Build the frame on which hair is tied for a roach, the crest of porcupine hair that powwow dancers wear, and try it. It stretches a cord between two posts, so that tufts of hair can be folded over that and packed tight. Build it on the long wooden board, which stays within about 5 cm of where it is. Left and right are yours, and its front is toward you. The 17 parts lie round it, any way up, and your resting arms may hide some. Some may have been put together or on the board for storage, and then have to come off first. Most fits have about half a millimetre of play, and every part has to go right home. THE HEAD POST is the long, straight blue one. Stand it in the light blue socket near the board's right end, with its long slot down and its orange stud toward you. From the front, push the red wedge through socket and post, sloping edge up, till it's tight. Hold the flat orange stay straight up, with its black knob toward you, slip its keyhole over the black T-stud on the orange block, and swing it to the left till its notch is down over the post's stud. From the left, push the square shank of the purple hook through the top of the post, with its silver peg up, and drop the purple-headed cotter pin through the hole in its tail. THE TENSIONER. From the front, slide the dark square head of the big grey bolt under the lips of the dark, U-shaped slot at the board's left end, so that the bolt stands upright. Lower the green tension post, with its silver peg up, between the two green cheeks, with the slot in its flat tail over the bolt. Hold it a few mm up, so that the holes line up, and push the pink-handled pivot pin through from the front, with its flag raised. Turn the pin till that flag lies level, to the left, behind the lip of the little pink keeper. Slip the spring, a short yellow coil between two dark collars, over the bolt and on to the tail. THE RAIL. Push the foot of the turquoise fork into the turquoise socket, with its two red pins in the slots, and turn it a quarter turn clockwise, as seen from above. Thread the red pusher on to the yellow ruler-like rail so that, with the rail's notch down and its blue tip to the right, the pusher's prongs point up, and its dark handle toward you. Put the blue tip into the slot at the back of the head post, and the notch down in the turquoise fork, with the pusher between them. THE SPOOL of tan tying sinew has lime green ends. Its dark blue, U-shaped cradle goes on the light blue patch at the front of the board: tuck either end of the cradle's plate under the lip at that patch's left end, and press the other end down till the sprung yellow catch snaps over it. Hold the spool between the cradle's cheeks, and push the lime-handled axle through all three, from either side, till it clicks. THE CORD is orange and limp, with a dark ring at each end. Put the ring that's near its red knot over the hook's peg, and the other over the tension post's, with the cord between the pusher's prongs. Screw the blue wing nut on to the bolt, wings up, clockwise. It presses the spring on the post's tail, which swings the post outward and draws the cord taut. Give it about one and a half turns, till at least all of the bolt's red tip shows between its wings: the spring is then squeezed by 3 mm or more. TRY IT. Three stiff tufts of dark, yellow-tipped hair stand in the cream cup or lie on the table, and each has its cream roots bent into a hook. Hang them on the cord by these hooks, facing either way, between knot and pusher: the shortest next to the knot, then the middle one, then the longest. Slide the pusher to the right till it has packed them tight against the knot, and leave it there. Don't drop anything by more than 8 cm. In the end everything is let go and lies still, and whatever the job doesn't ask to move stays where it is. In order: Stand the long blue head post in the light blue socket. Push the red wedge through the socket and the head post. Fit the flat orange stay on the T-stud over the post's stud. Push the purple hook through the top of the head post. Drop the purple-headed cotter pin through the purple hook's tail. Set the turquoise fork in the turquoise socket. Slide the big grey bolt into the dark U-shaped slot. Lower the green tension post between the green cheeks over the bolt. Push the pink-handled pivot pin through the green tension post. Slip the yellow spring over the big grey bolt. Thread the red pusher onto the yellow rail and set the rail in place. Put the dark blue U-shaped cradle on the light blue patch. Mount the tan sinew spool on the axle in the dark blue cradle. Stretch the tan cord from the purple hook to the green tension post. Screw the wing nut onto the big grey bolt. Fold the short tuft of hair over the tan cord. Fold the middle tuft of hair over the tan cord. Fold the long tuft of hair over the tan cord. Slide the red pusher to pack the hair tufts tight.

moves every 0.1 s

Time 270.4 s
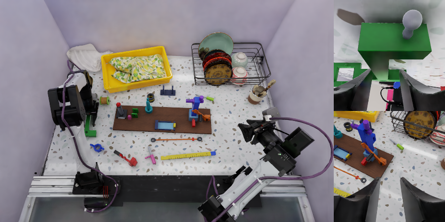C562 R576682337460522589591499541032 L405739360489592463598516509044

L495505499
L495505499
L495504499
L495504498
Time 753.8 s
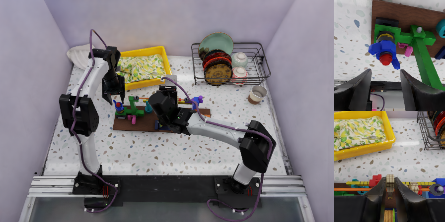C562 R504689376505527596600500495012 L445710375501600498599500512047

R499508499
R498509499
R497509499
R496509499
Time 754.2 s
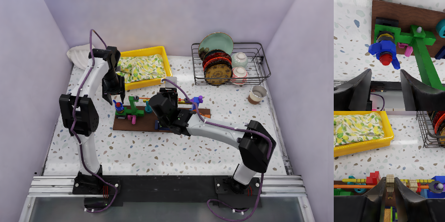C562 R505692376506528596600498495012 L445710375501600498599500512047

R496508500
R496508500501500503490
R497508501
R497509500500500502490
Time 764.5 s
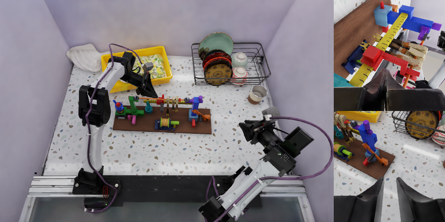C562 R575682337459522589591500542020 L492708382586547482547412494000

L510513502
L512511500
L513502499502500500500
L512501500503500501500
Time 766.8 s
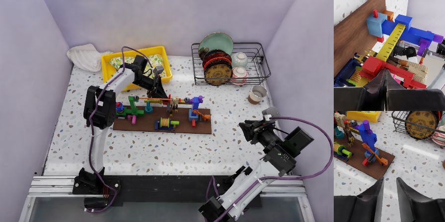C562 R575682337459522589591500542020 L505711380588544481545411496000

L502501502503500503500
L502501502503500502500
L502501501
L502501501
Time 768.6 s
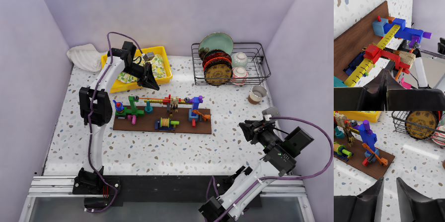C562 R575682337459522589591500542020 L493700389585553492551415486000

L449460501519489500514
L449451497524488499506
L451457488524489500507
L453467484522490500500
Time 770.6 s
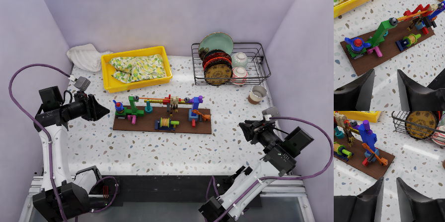C562 R575682337459522589591500542020 L440685352562545564579463450037

L491510467511500500500
L494508468513501500500
L496510474509501498500
L497506474511500499500
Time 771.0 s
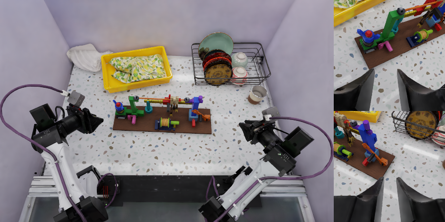C562 R575682337459522589591500542020 L435686345555541573584476450037

L501503477512501499500
L503504481509501496500
L502502482510499496500
L505498484512500496500
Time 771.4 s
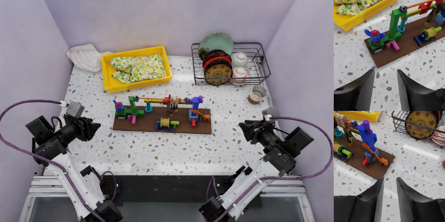C562 R575682337459522589591500542020 L432686339548535580587493451037

L505498486511499495500
L500492488512496496500
L498487491513494496500
L499489494510495494500
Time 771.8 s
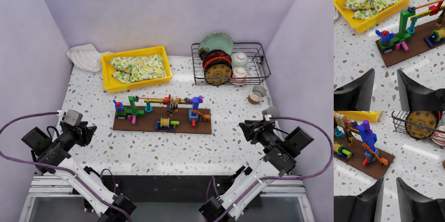C562 R575682337459522589591500542020 L429685337540530587590502458037

L505490496508499493500
L512492498505504491500
L511493499504504490500
L510494500503503490500
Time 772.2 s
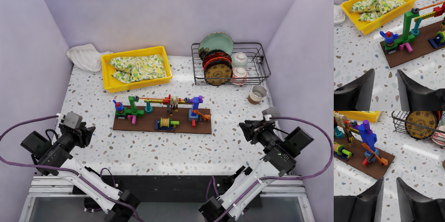C562 R575682337459522589591500542020 L428684336536527589592507461037

L509494500503503490500
L508494500503503490500
L507495500502502491500
L504497500501501493500
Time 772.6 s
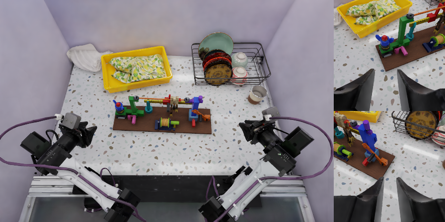C562 R575682337459522589591500542020 L430683336540523589591501459037

L502498501501501497500
hold
hold
hold
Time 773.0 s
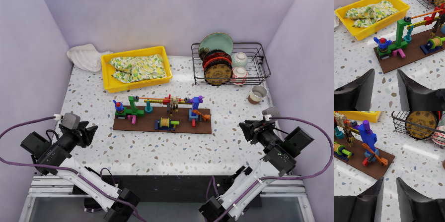C562 R575682337459522589591500542020 L431682336541521589591500458037

L499501500
L498501500
L498502500
L499501500
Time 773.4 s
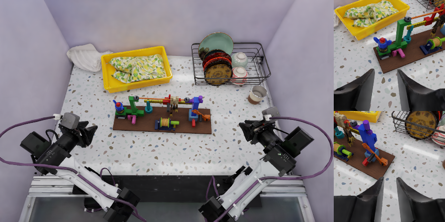C562 R575682337459522589591500542020 L431682336541521589591499458037

hold
hold
hold
hold
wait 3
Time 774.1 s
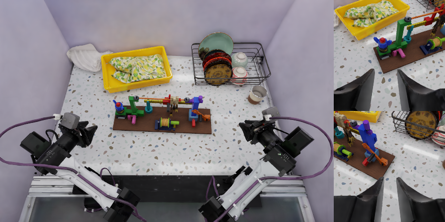C562 R575682337459522589591500542020 L431682336541521589591499458037

hold
hold
hold
hold
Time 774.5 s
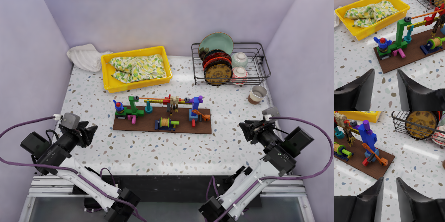C562 R575682337459522589591500542020 L431682336541521589591500458037

hold
hold
hold
hold
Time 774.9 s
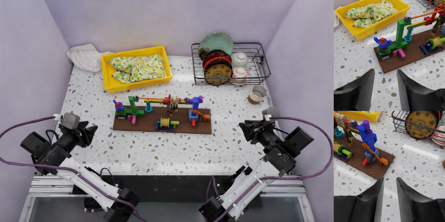C562 R575682337459522589591500542020 L431682336541521589591500458037

done
